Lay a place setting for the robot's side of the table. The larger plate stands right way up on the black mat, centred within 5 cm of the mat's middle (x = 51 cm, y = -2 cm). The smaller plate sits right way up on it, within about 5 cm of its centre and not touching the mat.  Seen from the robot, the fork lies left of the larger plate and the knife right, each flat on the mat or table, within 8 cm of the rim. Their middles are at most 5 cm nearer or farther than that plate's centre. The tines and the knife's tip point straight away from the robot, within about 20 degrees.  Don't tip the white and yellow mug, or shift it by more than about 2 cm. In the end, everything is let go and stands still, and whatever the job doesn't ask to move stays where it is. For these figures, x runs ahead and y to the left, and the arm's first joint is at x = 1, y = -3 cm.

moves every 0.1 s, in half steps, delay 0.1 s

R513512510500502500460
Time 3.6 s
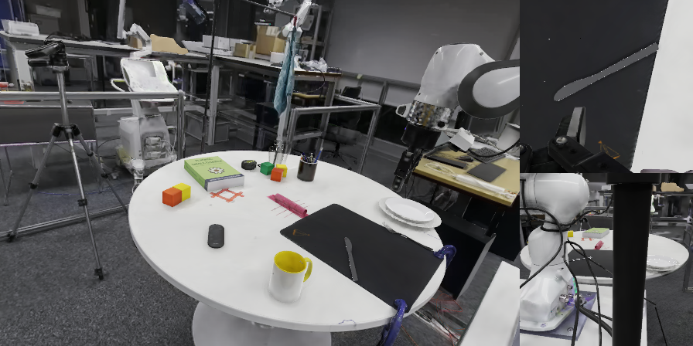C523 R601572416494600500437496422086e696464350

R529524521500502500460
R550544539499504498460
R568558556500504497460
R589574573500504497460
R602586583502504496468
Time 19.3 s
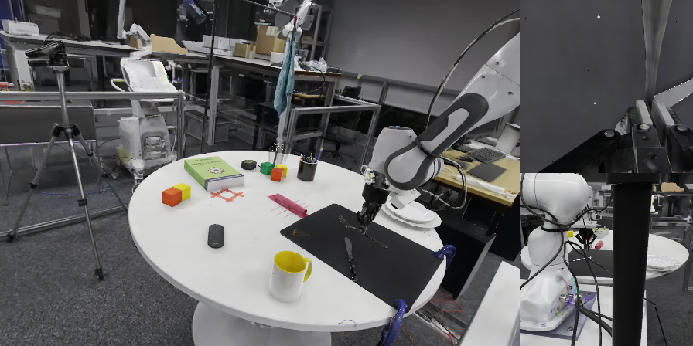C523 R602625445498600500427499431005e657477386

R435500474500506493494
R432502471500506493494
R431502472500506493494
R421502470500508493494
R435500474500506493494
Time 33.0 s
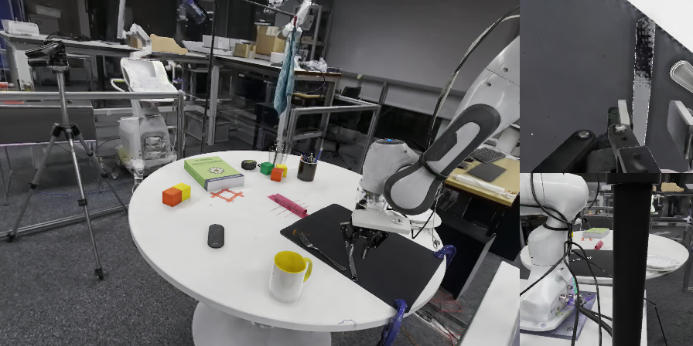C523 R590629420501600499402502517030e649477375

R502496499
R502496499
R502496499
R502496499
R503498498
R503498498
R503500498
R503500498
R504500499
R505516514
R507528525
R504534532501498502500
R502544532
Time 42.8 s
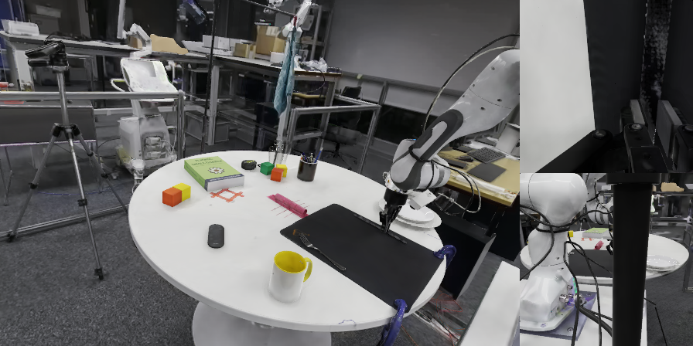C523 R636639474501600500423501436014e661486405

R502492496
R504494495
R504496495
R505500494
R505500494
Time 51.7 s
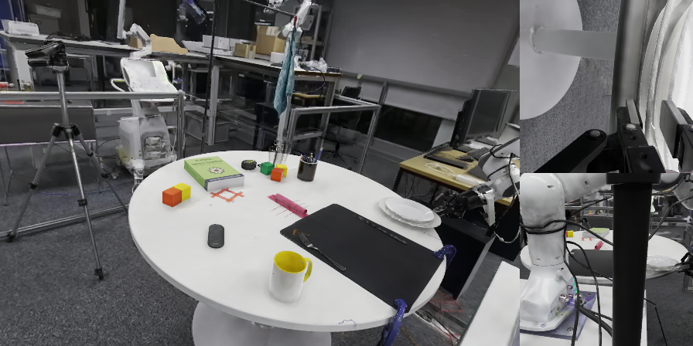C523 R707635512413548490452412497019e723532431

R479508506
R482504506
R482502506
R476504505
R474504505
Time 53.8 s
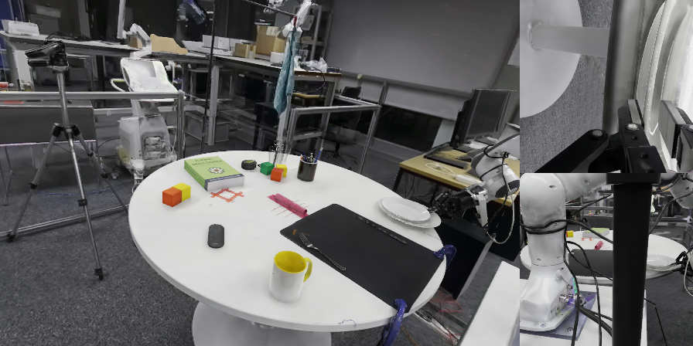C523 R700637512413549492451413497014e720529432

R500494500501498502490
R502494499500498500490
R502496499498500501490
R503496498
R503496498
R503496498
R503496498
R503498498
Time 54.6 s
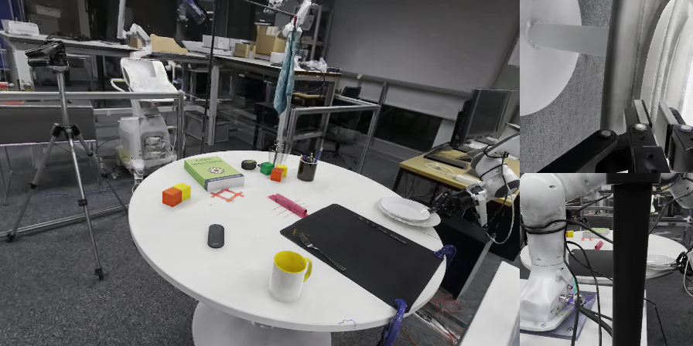C523 R700636513413549492451413495009e720529432

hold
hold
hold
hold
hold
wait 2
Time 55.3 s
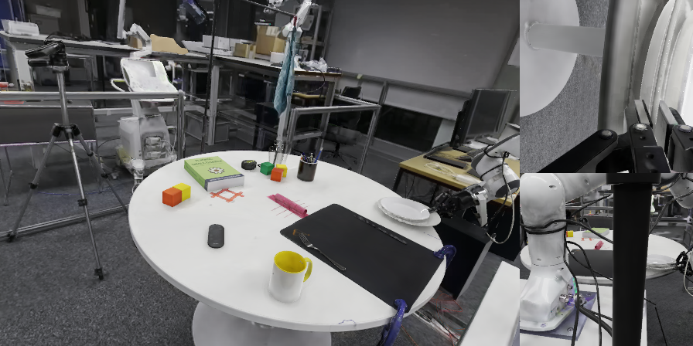C523 R700636512413548492452412496009e720529432

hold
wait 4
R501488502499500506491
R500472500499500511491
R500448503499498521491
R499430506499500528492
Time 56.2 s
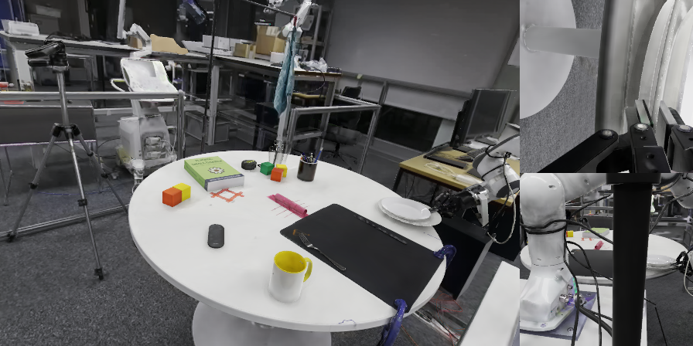C523 R700634511412546491454411497007e721529431

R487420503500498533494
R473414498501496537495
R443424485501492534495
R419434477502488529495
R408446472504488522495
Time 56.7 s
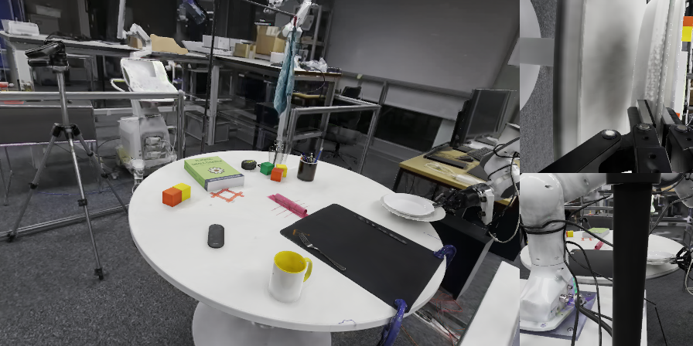C523 R698626508407534488466406499005e724529430

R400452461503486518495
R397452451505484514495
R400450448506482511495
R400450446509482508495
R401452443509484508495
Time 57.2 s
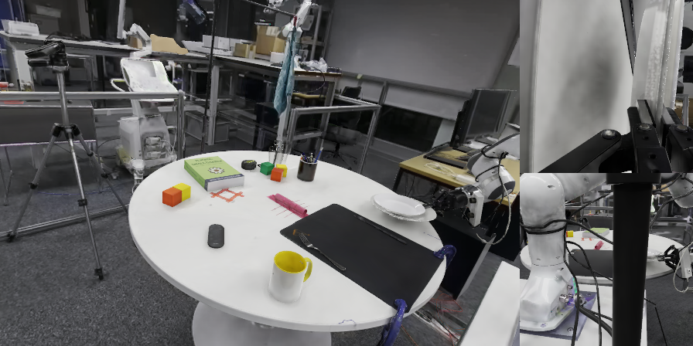C523 R683625502406528479471404499005e719526431

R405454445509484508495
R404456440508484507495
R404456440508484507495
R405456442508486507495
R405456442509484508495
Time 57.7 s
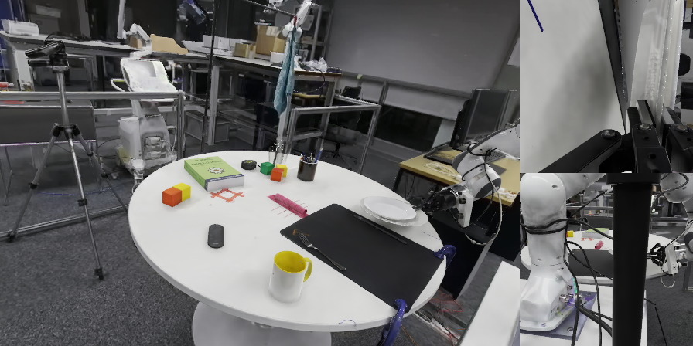C523 R668625493409528471472404497005e713519431

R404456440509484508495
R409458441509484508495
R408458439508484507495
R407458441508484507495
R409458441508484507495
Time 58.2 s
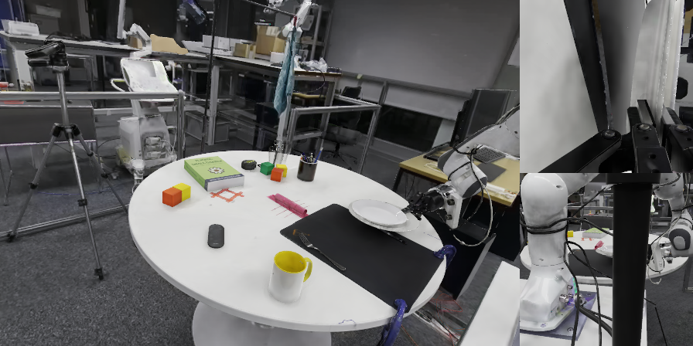C523 R652625483412528462472404494005e706514431

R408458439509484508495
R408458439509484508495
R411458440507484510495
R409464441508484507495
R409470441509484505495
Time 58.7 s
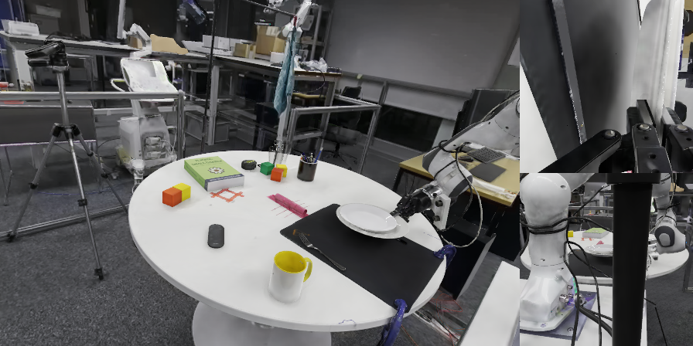C523 R638624475415528455473404492005e700511431

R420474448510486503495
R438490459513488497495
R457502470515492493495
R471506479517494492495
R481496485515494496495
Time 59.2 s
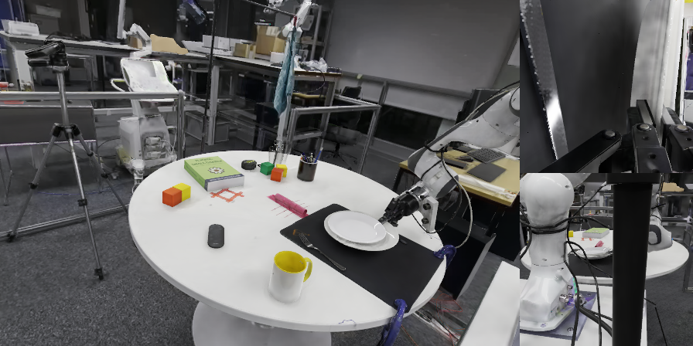C523 R626628467420533450469406487005e693509430

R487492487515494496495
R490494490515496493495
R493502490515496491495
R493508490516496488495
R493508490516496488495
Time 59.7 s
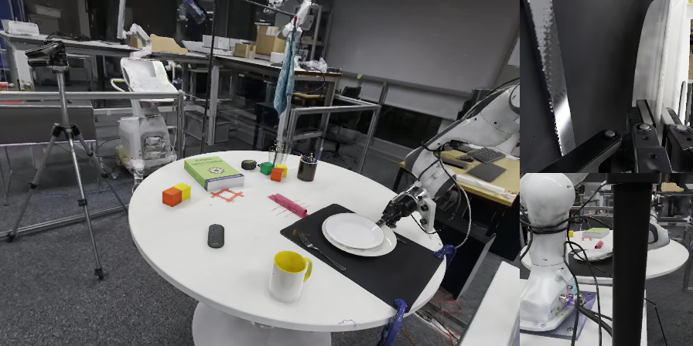C523 R624631467423541451463409482005e690507429

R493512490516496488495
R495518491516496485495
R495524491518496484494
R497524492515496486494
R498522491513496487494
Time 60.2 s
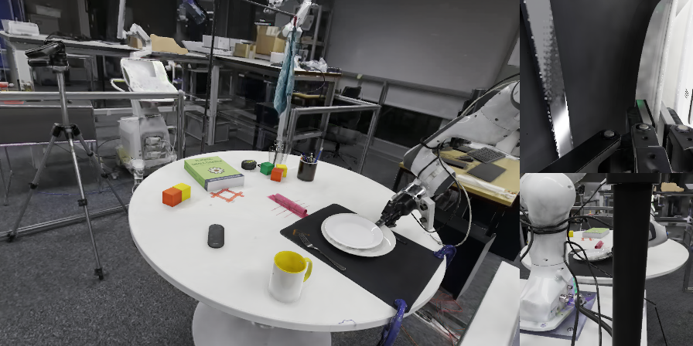C523 R624632466425546453459411478006e689504428

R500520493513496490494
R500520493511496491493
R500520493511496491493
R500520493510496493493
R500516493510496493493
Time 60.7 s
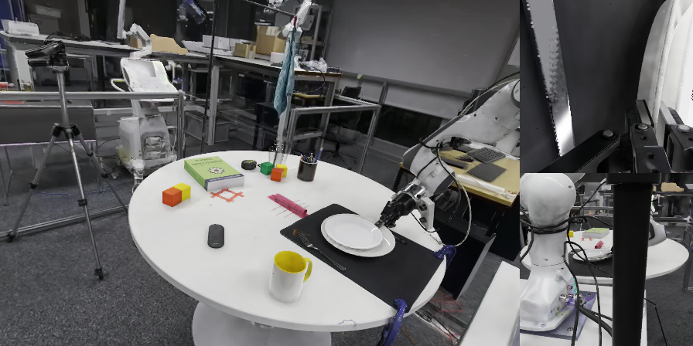C523 R624633466426548453458413476007e688503427

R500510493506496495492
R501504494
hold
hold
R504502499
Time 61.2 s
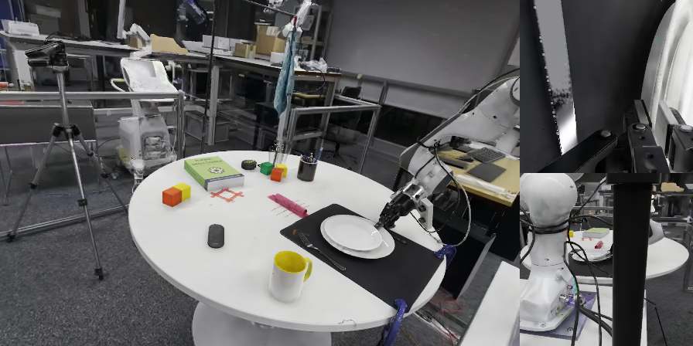C523 R623634465429553454455415472009e685502426

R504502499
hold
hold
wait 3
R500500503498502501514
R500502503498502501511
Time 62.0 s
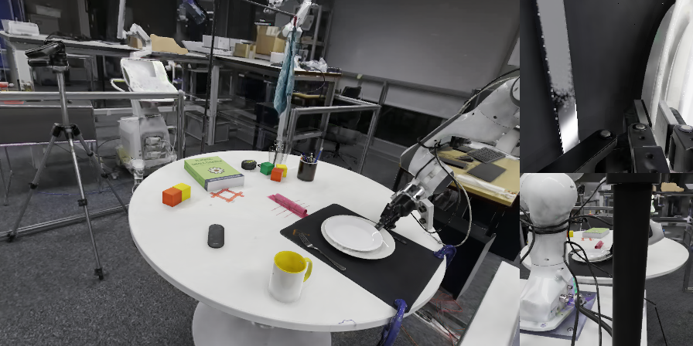C523 R623634465429553454455415472009e685502426

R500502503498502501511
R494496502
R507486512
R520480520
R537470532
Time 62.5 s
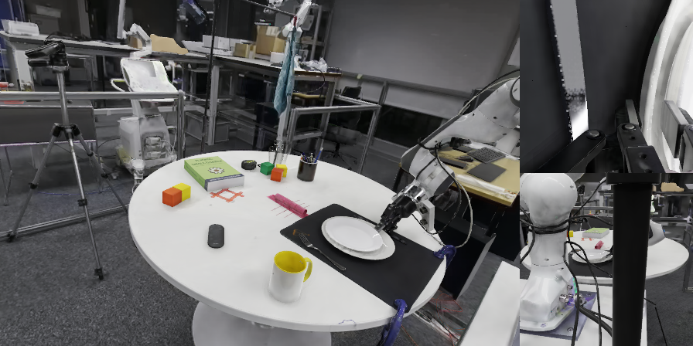C523 R625636465429553454454415473021e686502427

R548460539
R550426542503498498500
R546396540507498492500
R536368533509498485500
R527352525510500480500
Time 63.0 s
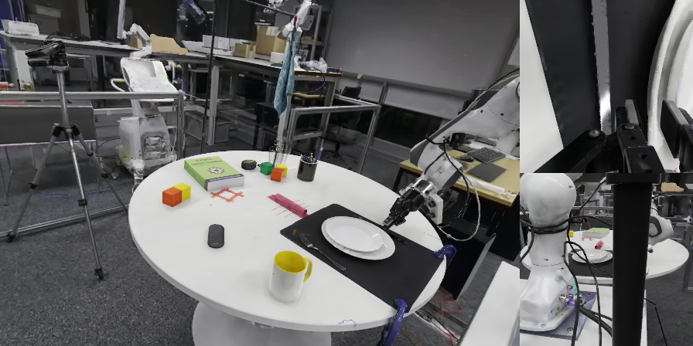C523 R634632471430556456453417470020e689501426

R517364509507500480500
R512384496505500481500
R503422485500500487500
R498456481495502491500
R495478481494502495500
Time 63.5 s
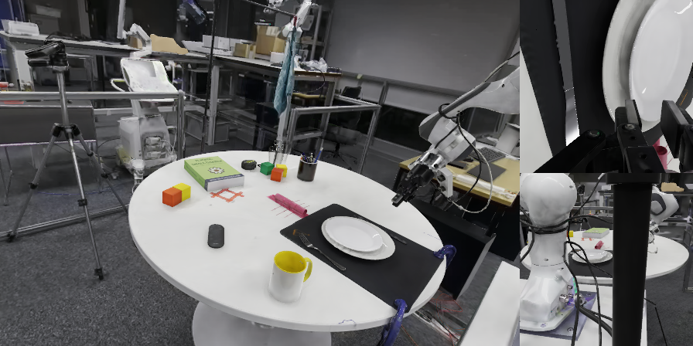C523 R639611477437567461445426462020e688486414

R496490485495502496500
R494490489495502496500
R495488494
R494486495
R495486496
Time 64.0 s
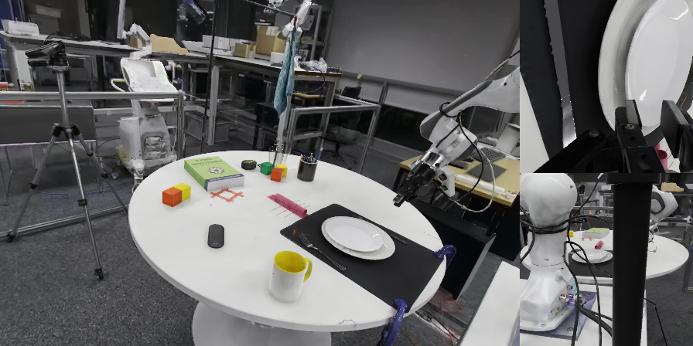C523 R639610475437567461443426464020e688485412

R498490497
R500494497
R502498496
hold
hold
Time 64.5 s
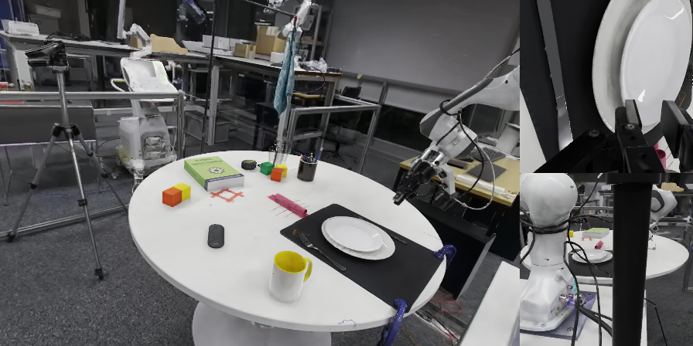C523 R639609475438568460442426465020e687484411

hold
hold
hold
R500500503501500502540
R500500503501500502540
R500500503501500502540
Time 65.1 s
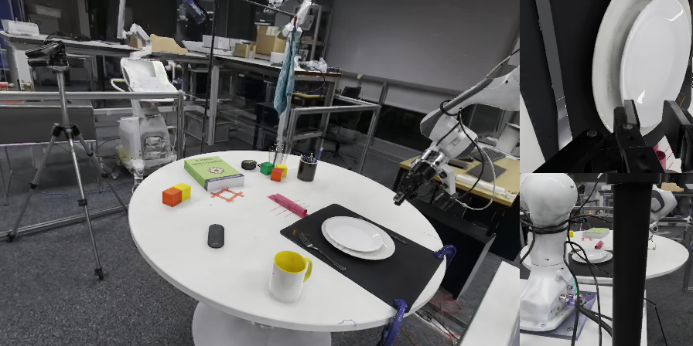C523 R639609475438567460442426465027e687484411

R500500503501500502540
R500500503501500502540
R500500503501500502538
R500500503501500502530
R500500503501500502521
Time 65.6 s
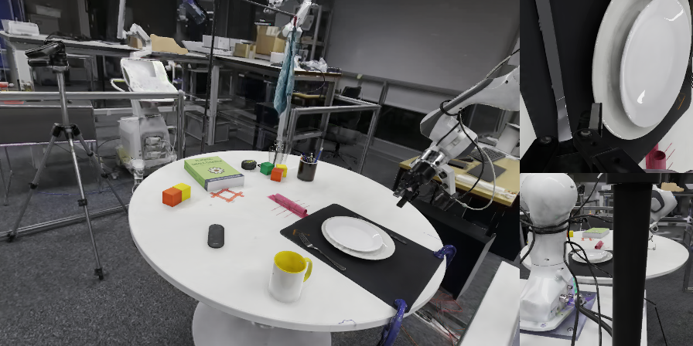C523 R639609475438567460442426465069e687484411

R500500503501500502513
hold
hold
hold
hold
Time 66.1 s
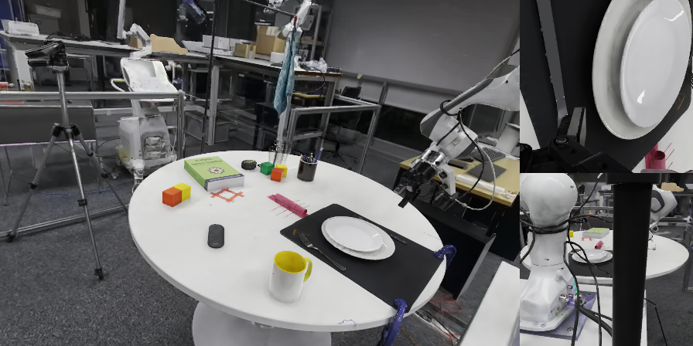C523 R639609475438567460443426465086e687484411

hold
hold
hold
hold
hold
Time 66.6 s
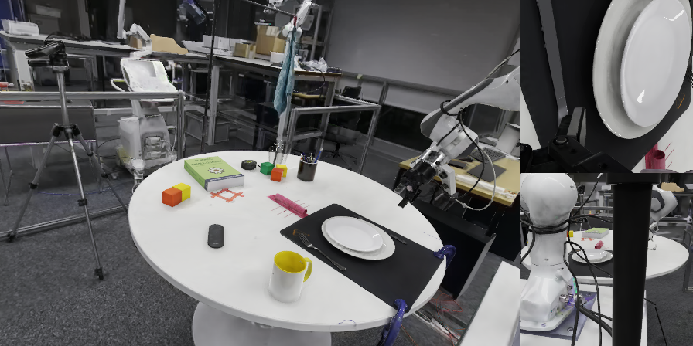C523 R639609475438567460443426464086e687484411

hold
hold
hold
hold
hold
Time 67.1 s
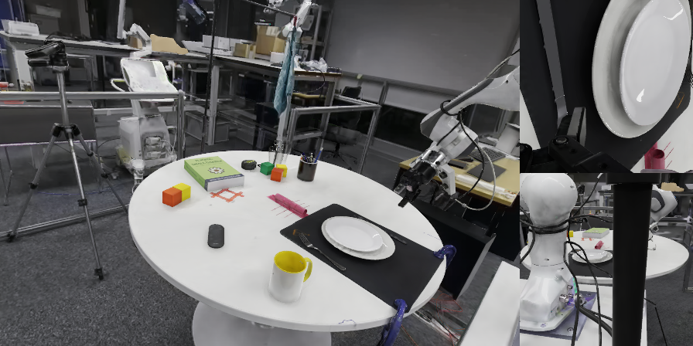C523 R639609475437567460443426465086e687484411

hold
hold
hold
hold
hold
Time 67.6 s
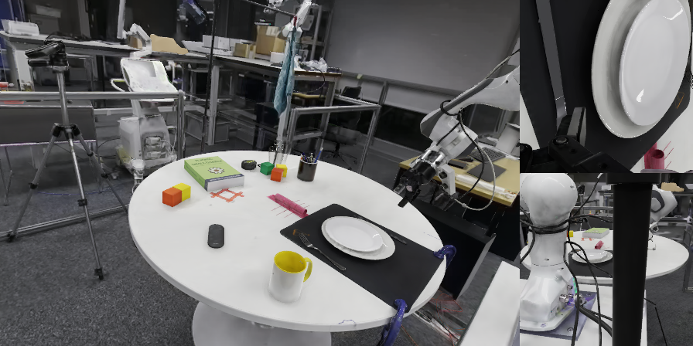C523 R639609475437567460443426465086e687484411

done
